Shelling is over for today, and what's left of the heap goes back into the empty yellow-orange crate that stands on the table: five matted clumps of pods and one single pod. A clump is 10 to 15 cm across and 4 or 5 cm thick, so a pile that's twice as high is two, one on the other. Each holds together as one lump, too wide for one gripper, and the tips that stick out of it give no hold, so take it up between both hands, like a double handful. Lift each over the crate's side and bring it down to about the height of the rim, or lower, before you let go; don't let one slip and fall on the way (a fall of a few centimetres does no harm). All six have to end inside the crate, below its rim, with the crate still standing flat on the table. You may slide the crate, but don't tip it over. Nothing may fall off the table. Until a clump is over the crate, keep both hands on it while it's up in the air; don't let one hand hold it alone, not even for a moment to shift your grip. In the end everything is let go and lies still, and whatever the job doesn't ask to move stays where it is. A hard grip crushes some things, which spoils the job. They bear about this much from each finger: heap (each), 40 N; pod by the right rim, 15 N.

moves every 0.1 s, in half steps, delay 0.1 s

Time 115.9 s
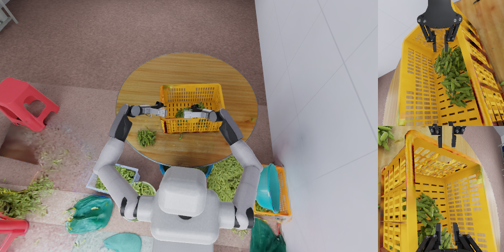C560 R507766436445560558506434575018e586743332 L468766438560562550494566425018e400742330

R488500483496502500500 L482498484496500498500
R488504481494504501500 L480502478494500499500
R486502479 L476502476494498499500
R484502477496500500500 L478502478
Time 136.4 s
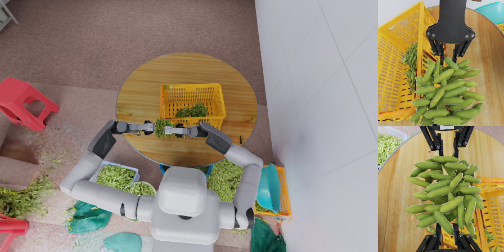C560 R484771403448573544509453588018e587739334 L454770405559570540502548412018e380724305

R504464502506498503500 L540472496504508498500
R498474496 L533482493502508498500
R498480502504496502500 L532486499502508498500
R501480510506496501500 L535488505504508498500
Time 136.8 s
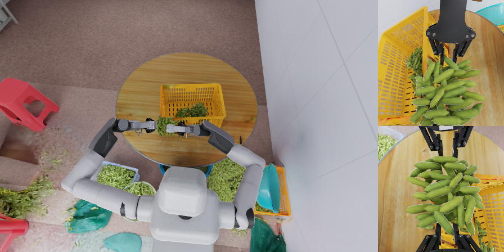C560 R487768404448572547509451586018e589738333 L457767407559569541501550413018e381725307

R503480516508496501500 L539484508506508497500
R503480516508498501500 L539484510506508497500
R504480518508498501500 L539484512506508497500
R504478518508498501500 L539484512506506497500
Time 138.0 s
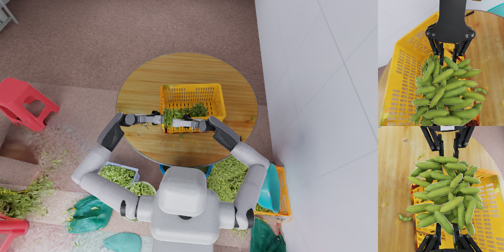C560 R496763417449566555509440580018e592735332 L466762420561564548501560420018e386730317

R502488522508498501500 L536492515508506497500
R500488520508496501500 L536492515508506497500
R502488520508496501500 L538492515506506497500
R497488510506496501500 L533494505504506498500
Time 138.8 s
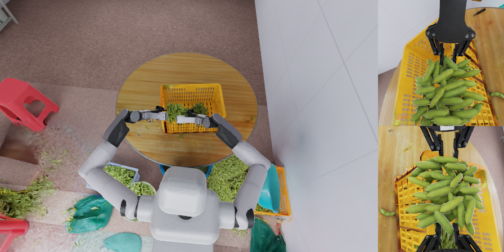C560 R501762426450562560509434575018e592734332 L471761429561559552501565424018e391732324

R498490522504498500500 L534494517504506500500
R498490520506496499500 L534494517504506498500
R496488520506496501500 L532496517504506498500
R498488520506496501500 L532496517506504497500
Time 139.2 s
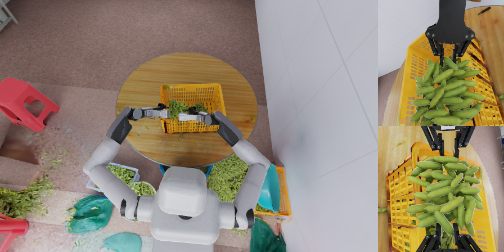C560 R504762432450561562508433573018e592734333 L474761435562558553501567426018e395733328

R493488511 L527496508
R491492511 L527498508
R494492517 L529498513
R496492520504496502500 L532498517502506500500e528514523
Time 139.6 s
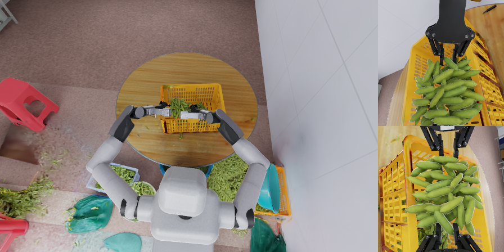C560 R507762436450560563508432572018e591733334 L477761439562556555502569427018e398734331

R496494520e484506505 L530498517504506500500e528514521
R496494520 L532500515
R494496521 L530500517
R496492522504498502500 L530498519
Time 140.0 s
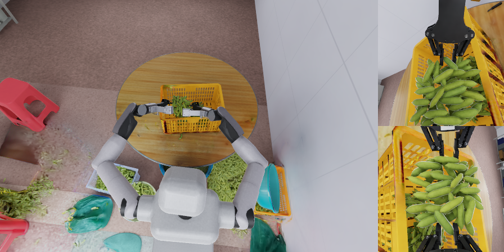C560 R509762441450559563508431572018e589734335 L479761444562556556502570428018e402736334

R494492523 L530498517502506500500
R489492511 L525498506
R489500509 L525504506
R489506513 L525512510
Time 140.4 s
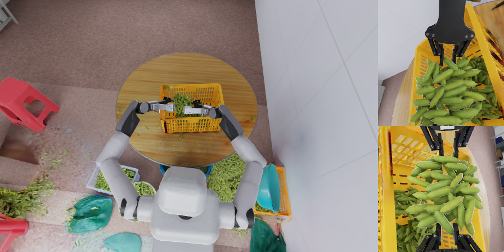C560 R511763445451559564508430571018e587733336 L481762448562555556501570429018e407736338

R490510517504496502500 L525516512502504500500
R490510517 L525516514
R491512515 L527518514
R490510517 L525516514
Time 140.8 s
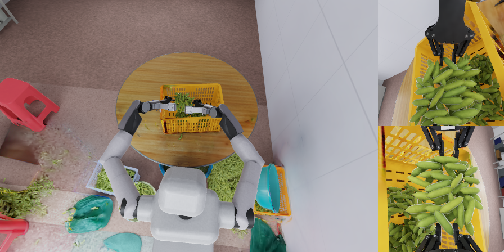C560 R513767450450558565508429570018e584734337 L483766452562555556501571430018e411736340

R490510517 L525514514
R490510517 L525514514
R487512513 L523518510
R485514511 L521520508
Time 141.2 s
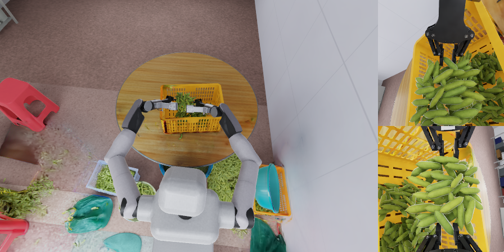C560 R514770454450558565508429570018e581734338 L485770456562555556501571430018e415737343

R483518510 L519522506
R483520510 L521524506
R485520507 L521526506
R485520507 L520526504
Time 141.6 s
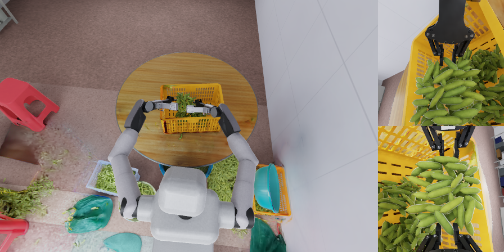C560 R515776456451558565508429570018e577735339 L485775459562555556501571430018e419738344

R483520508 L518526504
R483520510 L519526506
R482510506 L518516502
R482498500 L518504496
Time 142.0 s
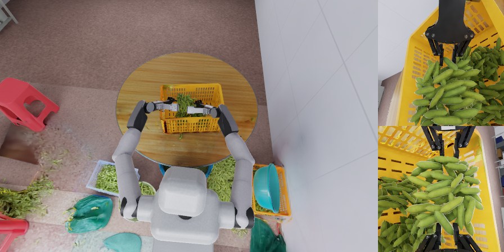C560 R515781458451558564508429570018e574736340 L486780461562555556501571429018e423739346

R480492498 L518496494e504510498
R492490497 L506496495
R505492493 L493498495
R516492495 L484498497
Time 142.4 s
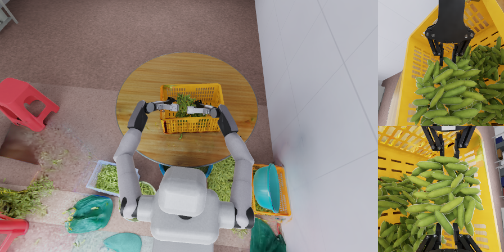C560 R515780458449557564507429570018e574736339 L485779461563554556500572430018e424739346

R526496496 L472500501
R526500498 L474498500
R517492492 L483488494500500500500
R509480487 L493480485
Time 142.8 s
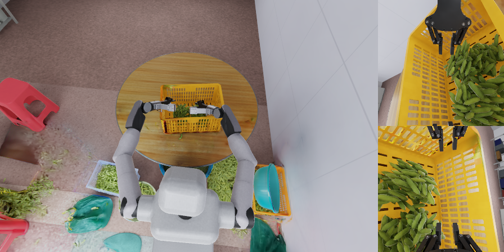C560 R519779457449557564507428570018e578736338 L482778461564553556501572430018e422739345

R507474485 L496478480500498500500
R509474485502498502500 L496478480
R509474485 L498476480
R511476485 L496476480
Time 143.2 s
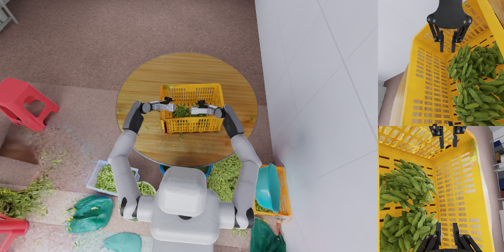C560 R520774454448556564507428569018e583736337 L481773458563553557502572431018e416739342

R507482489 L497484484
R513482491500498500518 L493486485498498502540
R517478490500496502518 L490484481498496502540
R521474492500498502511 L490480479500496502540
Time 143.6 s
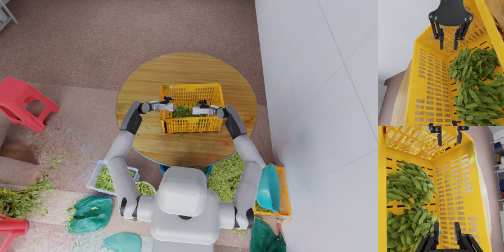C560 R522770451446556563506428569033e587735335 L480770455562553558503572431050e412739340

R523476492500498502500 L490480479500496500521
R521476490 L490480479500496500509
R523476490502498502500 L488480481500496500500
R515480493 L491484485
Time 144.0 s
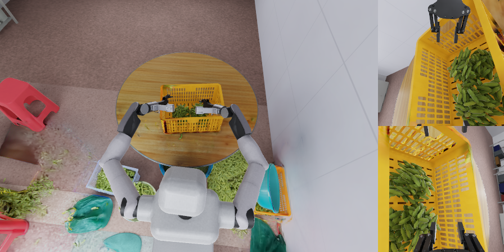C560 R526766449445555562506428569035e591734333 L478766451560554560505572430070e407739337

R520482496500496500500 L489484485500496500500
R522482496500494502500 L486484481500492502500
R530478499e508502495 L486480479500492502500
R532482497500498502500 L488480479500494500500
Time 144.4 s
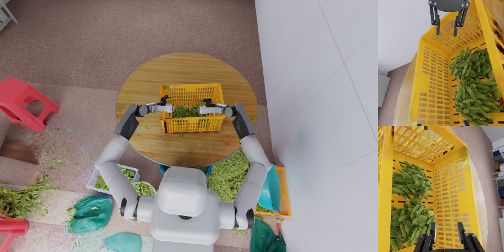C560 R530763448442555561504428569035e593733332 L476763447557554562508571431070e403738334

R526482496500496504500 L486480481500494500500
R530484497498496502500 L484482481500494500500
R524486500 L489484485e489508485
R514490503 L493492493e495508492
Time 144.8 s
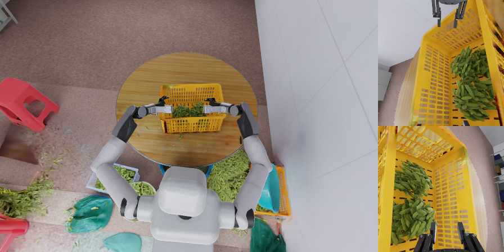C560 R534760447440554558503429570035e594733332 L473759444554554565511572431070e400738331

R504496502 L500502496
R502498500 L502504496
R502498500 L500502496
hold
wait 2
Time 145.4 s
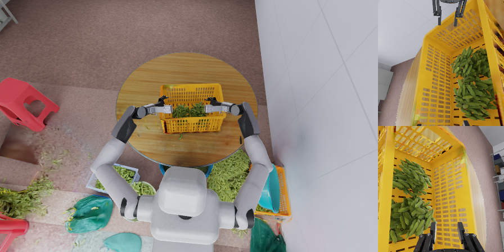C560 R534760447440554558503428570035e595733331 L473759444555554564511572431070e399739330

hold
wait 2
R486502475498506504500
R471508448497514508500
R471514446499510506500
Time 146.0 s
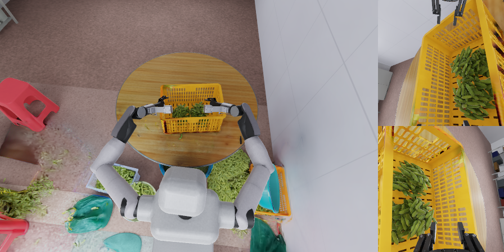C560 R532759443442553562510429570035e598735328 L473759444554554564510571431070e399739330

R471516444497516510500
R470514440494528517500
R461518431492528517500
R461518431492530517500
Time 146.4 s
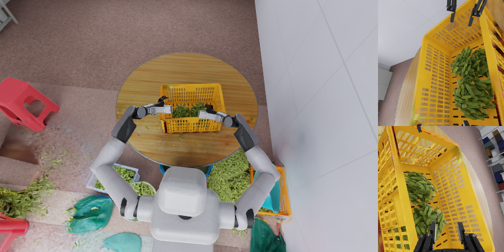C560 R527761432449550570530434569035e604742320 L473759444554554564510571431070e399739330

R459518431492530519500
R456520432492528519500
R454526436492528519500
R446530439492528519500
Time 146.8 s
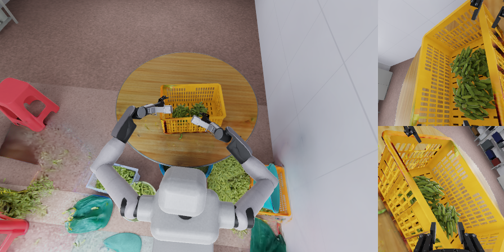C560 R520764420461548579554443561035e601753315 L473759444554554564510571431070e399739330

R445540445492530521500e426596479
R441544449492530521500e407602470
R442552455490528521500
R440554461490528523500
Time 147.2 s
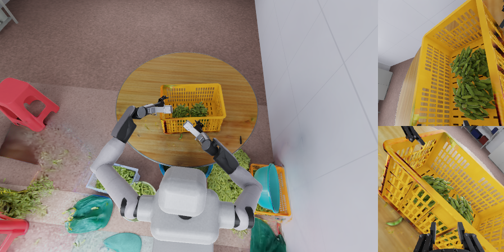C560 R511771411475547585574453548035e585771309 L473759444554554564510571431070e399739330

R445558467490530523500
R445564469488532521500
R451568474488532521500
R452572478488530521500
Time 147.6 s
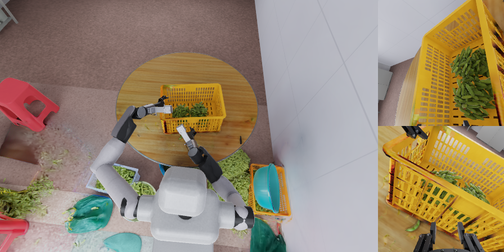C560 R503782407488548587589467530035e562783299 L473759444554554564510571431070e399739330

R461576488488532521500
R465578493488532521500e423504469
R474580500490532519500e443496489
R481574508492532517500
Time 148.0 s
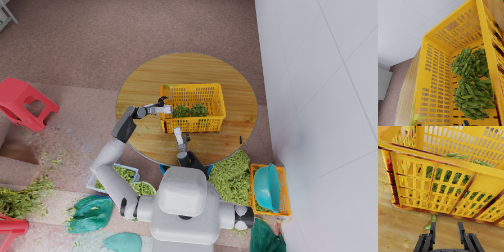C560 R497796406502553585598482509035e546786292 L473759444554554564510571431070e399739330

R484546503493518511500
R491534507495514507500
R491538509495520511500e504486540
R491540511497520508500
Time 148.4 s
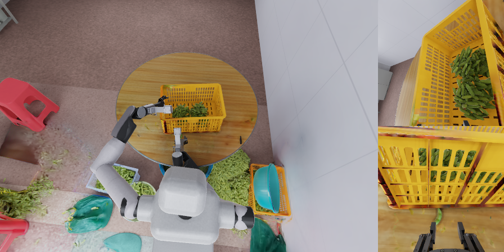C560 R495807407509558581600493494035e543784296 L473759444554554564510571431070e399739330

R495520511500510502500
R495518507498508502500
R492520505499510506500
R494518505498508504500
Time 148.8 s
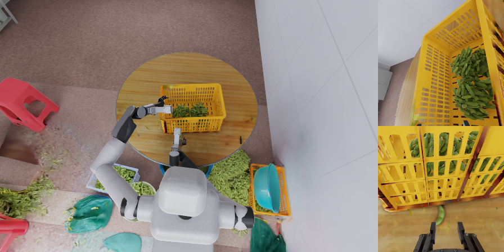C560 R494812409514559579599496485035e543782302 L473759444554554564510571431070e399739330

R496514502498508502500
R496512504500508502500
R494512505500506502500
R494512505498506502500
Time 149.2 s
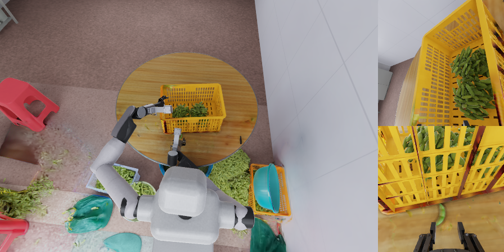C560 R493815409517561578598499480035e543780305 L473759444554554564510571431070e399739330

R494510505498506504500
R496504504
hold
hold
